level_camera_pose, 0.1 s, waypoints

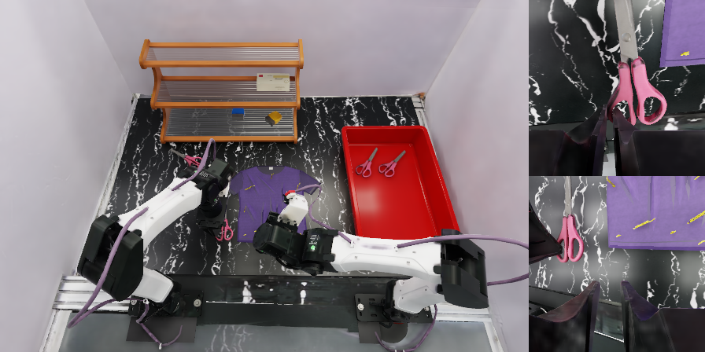R -8 814 297, -33 66 67, 88 48 -4, 21. L -147 874 336, 3 100 7, 99 -3 -11, 6. Camera 947, -1 86 51, 100 1 0
R498704324467566567588548496021 L463718334503600507599497489006

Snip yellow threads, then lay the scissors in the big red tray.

R493704323473565571588547491021 L467716331511599508597491478000
